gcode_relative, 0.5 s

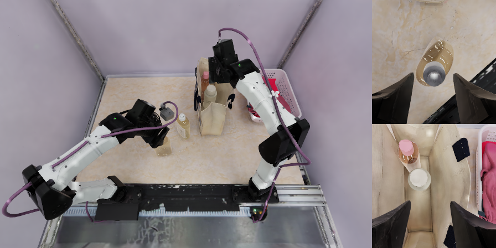R 451 -160 295, 78 -6 -62, -1 -100 7, 61. L 213 124 181, 34 -39 -85, -75 -67 1, 56. Camera -111 -22 854, 50 3 -86, 0 -100 -3

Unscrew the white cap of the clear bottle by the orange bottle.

T1 G91 G1 X0.6 Y1.1 Z5.7 A0.2 B-0.4 C0.1 S60.7
T2 G91 G1 X-0.4 Y-0.8 Z0.3 A-0.2 B0.0 C0.0 S55.7
